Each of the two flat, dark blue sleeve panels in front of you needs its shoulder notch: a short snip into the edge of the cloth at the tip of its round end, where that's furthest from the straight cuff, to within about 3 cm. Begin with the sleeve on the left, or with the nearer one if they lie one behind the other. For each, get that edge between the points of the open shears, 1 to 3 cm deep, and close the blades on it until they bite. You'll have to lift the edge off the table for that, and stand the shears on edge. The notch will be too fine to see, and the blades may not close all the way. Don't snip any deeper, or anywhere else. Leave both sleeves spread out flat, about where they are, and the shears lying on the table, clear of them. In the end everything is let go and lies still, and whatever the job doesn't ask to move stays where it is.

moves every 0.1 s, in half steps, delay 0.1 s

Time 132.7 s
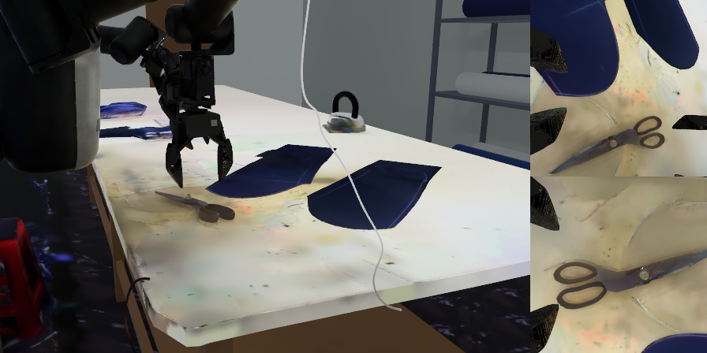C515 R467584527501600500586499551071e488471472 L461571590545580461419517443042e353497636

R494528498500500502460
R496532496500500500460
R496532498500500500471e508538504
R496528498498500500484e508538502
R496522502500500500495
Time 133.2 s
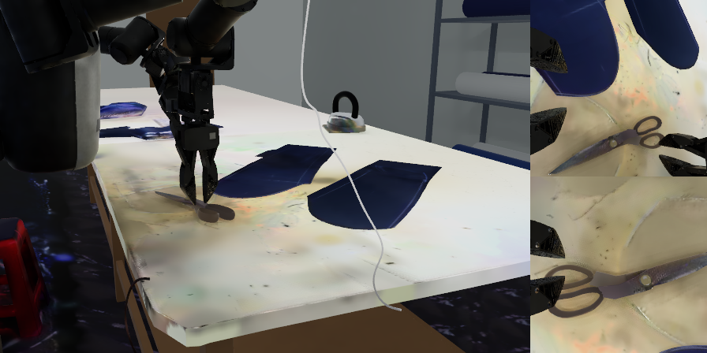C515 R466591527500600500586500550018e489477473 L461571590545580461419517443042e353497636

R500522502
R500526502
R500526498
R500524500
R500518500e504528496
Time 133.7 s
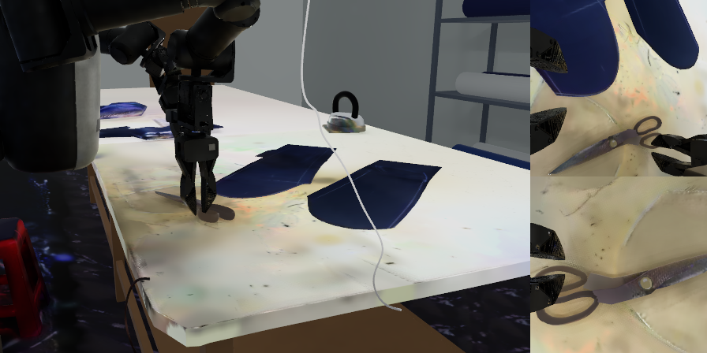C515 R466597527500600500586500550017e490482473 L461571590545580461419517443042e353497636

R500512500e504528494
R498506502
hold
hold
hold
